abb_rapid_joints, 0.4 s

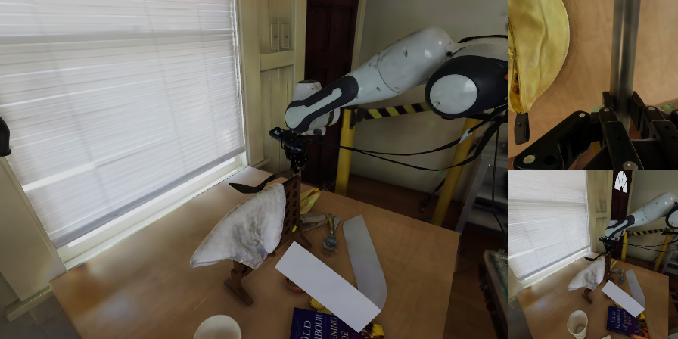R joints -17 51 -15 -73 15 130 84, 702 -358 119, 13 -5 -99, 87 -47 14, 21. Camera 424 521 597, 41 -79 -46, -90 -44 -6
MoveAbsJ [-17.1,50.8,-14.6,-72.7,14.7,130.4,84.5], vmax, fine, tool0;
g_MoveTo 21.1;

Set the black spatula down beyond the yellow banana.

MoveAbsJ [-16.7,61.4,-14.6,-61.2,14.9,129.3,90.0], vmax, fine, tool0;
g_MoveTo 0.1;
